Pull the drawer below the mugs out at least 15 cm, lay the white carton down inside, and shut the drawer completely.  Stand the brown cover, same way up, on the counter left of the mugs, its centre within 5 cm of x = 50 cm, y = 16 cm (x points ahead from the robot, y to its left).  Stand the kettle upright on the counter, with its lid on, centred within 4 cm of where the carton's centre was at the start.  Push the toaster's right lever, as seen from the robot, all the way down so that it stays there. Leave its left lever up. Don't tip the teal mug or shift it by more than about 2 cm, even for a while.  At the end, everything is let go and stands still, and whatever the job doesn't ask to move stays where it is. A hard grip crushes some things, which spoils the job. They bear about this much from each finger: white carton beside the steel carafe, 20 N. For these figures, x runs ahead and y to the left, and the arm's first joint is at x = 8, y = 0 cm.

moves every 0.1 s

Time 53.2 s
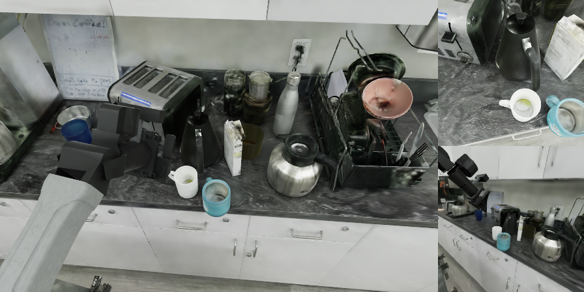C547 R456629351520569570596500472074

R502515501502504505500
R504530501505507509500
R504537500505509511500
R503541502506510514500
R503538508510511515500
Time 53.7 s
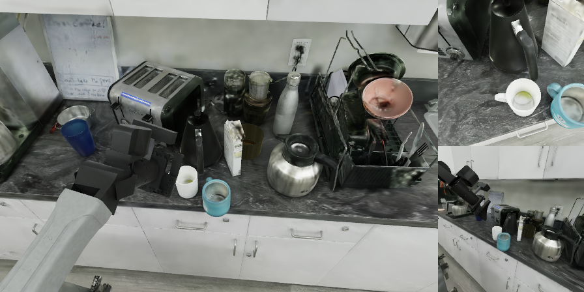C547 R458641350520569570592510463074

R503534509511510514500
R503535507511511514495
R502534507512511514495
R502532505511510514500
R502534502510511514494
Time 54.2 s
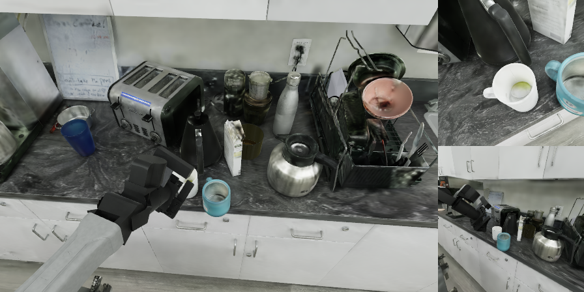C547 R460658349520566572583528452067

R502535501511511515492
R501533500510511514500
R501535497510511514490
R501534496510511514487
R501533494510511514500
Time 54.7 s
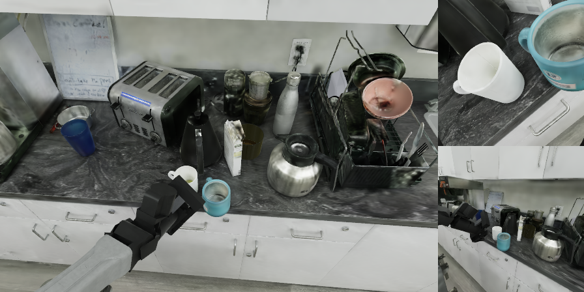C547 R461674345520563574568545443049

R501534493509512515491
R500534494510512515488
R500528497509510513500
R499531498508511514495
R499532500508513515493
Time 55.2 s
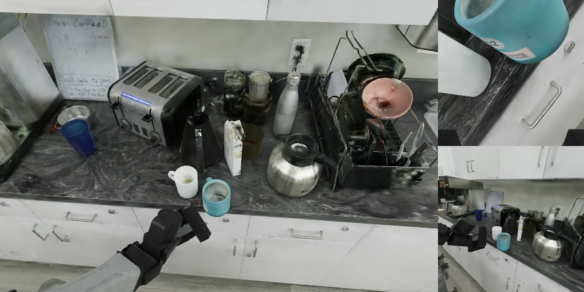C547 R462686342522561576553558438033

R499535500508514516500
R499535501507515517500
R500528506508516517495
R501523510510517516495
R502519512510517514500
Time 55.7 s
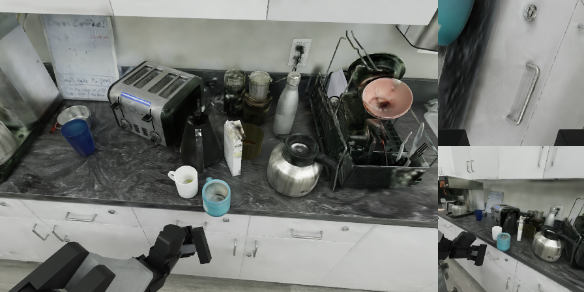C547 R461703342522563574524570433026

R503516511509517512500
R502511511508514510500
R502507510507512508500
R502506507506511507500
R500507504504509507500
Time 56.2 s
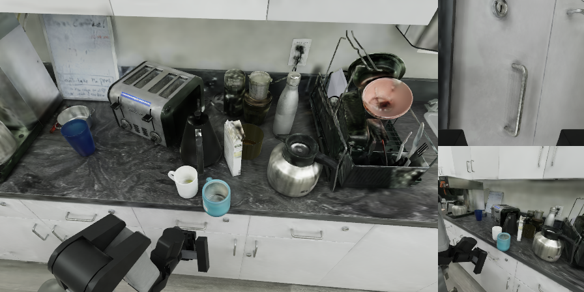C547 R462708346526561575506576436027

R499508502503508507500
R498510500502507506500
R498511500501507506500
R497510499500506506500
R498507498500505504500
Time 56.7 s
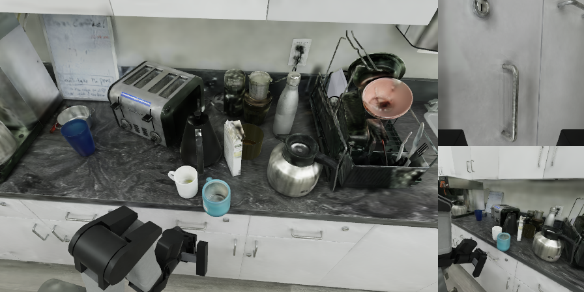C547 R461711347527561574496578438027

R499504498500503502500
R498504497
R498505496
R497506496
R497506495
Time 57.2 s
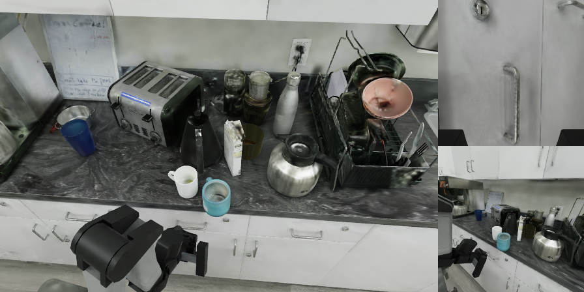C547 R462711347528560575495579439027

R497505496
R498503497
R499502498
hold
hold
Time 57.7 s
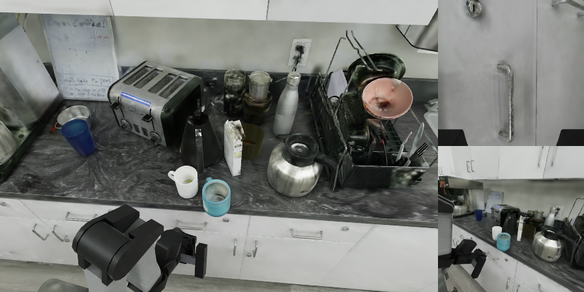C547 R461712346528561574494578438027

hold
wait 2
R503506508
R507513516499499501500
R510517524
R513515529500498500500
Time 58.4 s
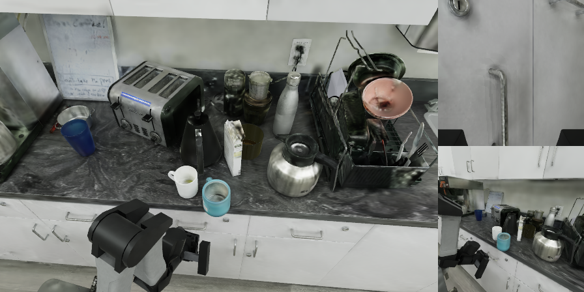C547 R463717350527563572493576436027

R508508521501499500472
R503503511500499500472
R499501503500499500486
R499501501499499501494
R498501501499499501494
R499501501499499501494
R498502490493500500494
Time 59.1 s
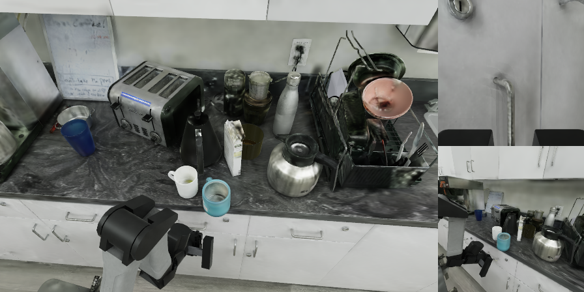C547 R465718354527562573494577437006

R498503479487501500494
R497503468481502499494
R496504459479503500495
R495504455478503499495
R496504455478503499495
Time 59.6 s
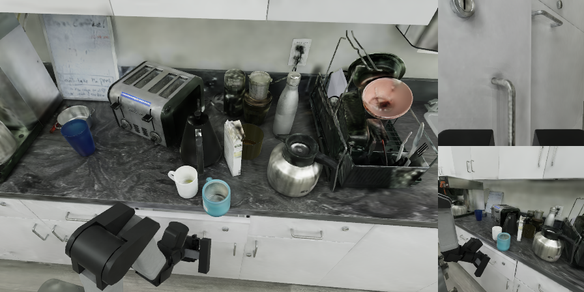C547 R464718345530574560493564424005

R496504455478503499495
R495504454478503499495
R495504449477503499495
R494503444477503499495
R494503452482502499495
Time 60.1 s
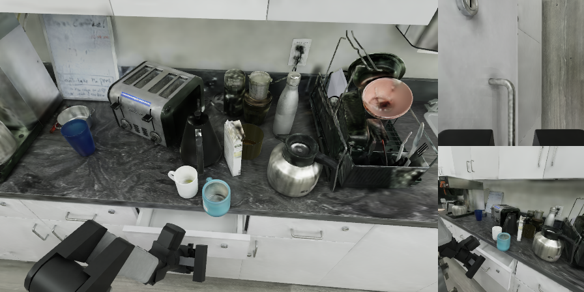C547 R463719329534587536492541409005

R494503451486501499495
R494502450489501500495
R494502454492501500495
R493502451493500500495
R493501451494500500495
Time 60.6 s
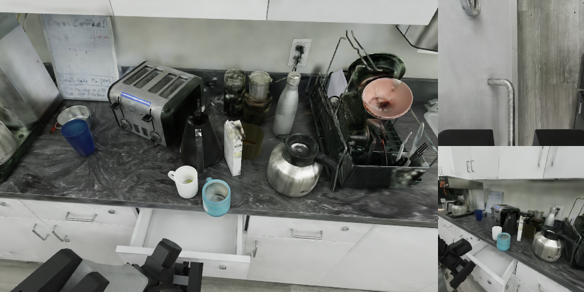C547 R462719313537589527491532406006

R493501458495500500495
R494501472496499501495
R495501488
R496501497500499502514
R497501499501499502514
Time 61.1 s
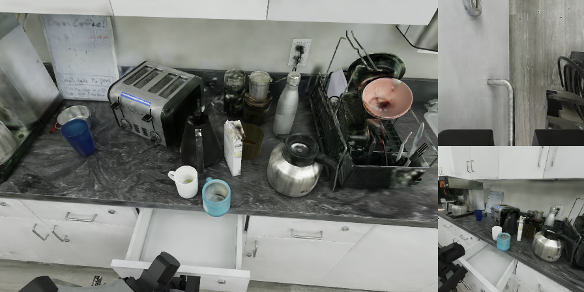C547 R461719305538590523491528404014

R497501499501499502513
R497501498
R498501498
R498501498
R499500498
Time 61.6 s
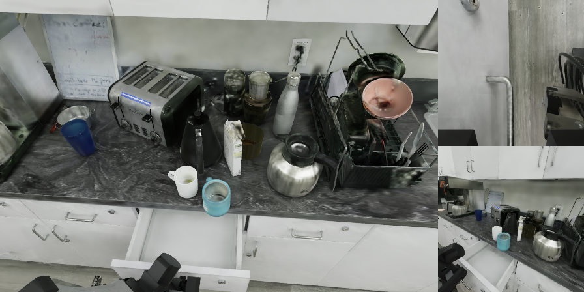C547 R460719305536590524491529405019

R500496498
R500493499
R500490498
R499490498
R499488498
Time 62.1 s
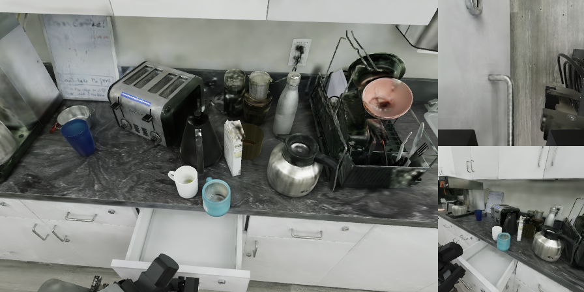C547 R460716304537590525492530405019

R501486500
R501485500
R501484500
R500484499
R500484499
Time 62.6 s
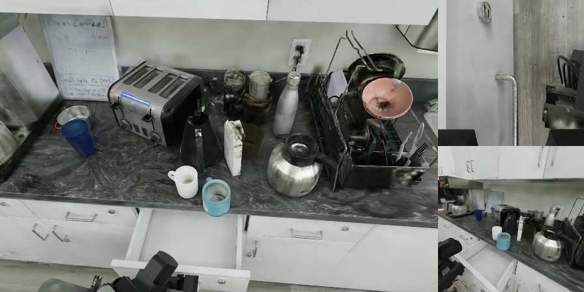C547 R460711304537589525492530405019

R500483498
R500482498
R500486499
R500491499
R500496500
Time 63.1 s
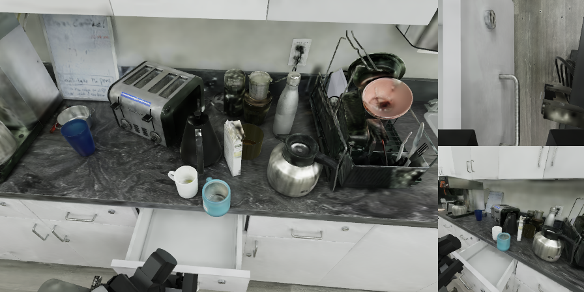C547 R460707303537590524491529405019

R501496501
R503495503
R503495503
R503495503
R502497502
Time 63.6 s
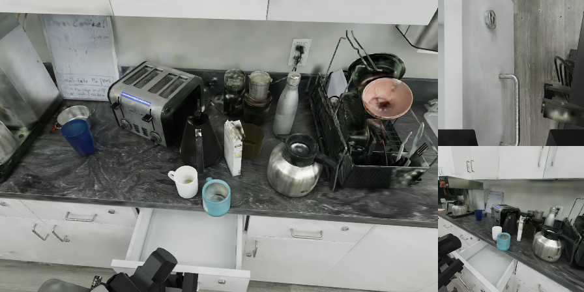C547 R460706303536590524491529405019

R501499501
hold
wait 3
R505485499495497499500
R509470497491493498500
R514455495487489496500
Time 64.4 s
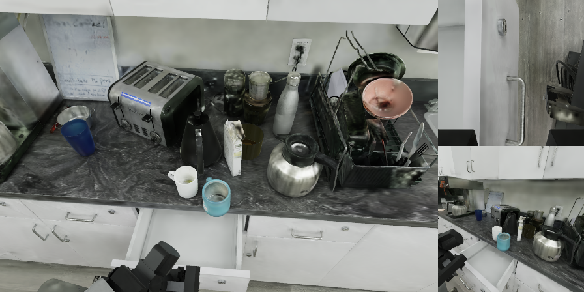C547 R462699305537590523496526404019

R514451489482487496500
R513452483478485496500
R513453480476483497500
R517456488481480495500
R521459497486477493500
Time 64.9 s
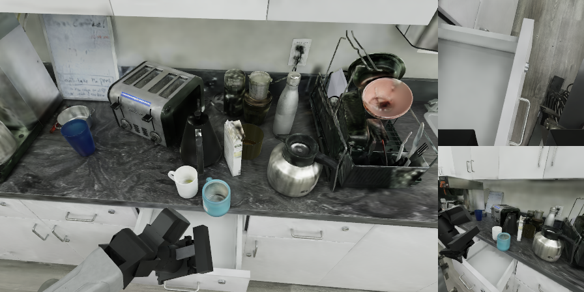C547 R471676308541590517517511402019

R522469507494476492508
R523474515499475491508
R523480522505475492507
R525481531510475491500
R527482537514475490505
